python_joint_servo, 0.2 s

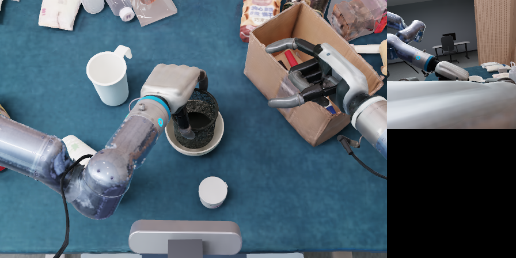R joints 39 -59 3 -120 -60 60 44, 371 -124 254, 3 100 3, 99 -2 -15, 96, tips -19 73 135, -29 159 142, -34 76 91, -46 75 79, -60 76 58. L joints -62 -102 -29 -112 11 80 66, 369 0 118, -11 -49 -86, 98 -21 -1, 86, tips 6 78 132, 17 156 138, 25 79 87, 42 76 78, 55 79 64. Camera -7 -5 859, 42 1 -91, 4 -100 1
right.servo_j([0.685, -1.032, 0.046, -2.100, -1.046, 1.043, 0.761])
right.gripper.move(0.096)
right.move_thumb(-0.019, 0.073, 0.135)
right.move_index(-0.029, 0.159, 0.142)
right.move_middle(-0.034, 0.076, 0.091)
right.move_ring(-0.046, 0.075, 0.079)
right.move_little(-0.060, 0.076, 0.058)
left.servo_j([-1.087, -1.783, -0.506, -1.961, 0.185, 1.401, 1.143])
left.gripper.move(0.086)
left.move_thumb(0.006, 0.078, 0.132)
left.move_index(0.017, 0.156, 0.138)
left.move_middle(0.025, 0.079, 0.087)
left.move_ring(0.042, 0.076, 0.078)
left.move_little(0.055, 0.079, 0.064)

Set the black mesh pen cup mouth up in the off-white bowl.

right.gripper.move(0.103)
left.servo_j([-1.074, -1.796, -0.486, -1.939, 0.210, 1.388, 1.129])
left.gripper.move(0.040)
left.move_index(0.018, 0.155, 0.138)
